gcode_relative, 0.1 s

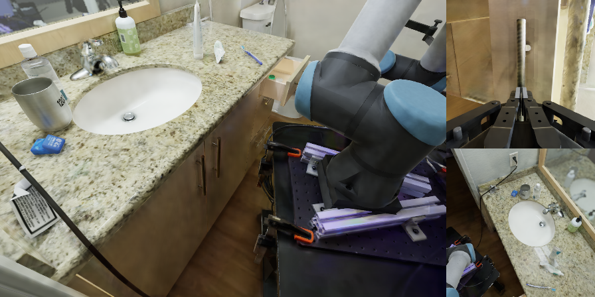R 20 -569 -72, 83 -35 -43, 39 -17 90, 1. Camera 297 349 372, 7 -69 -72, -99 -13 4

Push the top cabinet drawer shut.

G91 G1 X2.6 Y-1.0 Z0.0 A0.0 B0.0 C0.0 S0.1
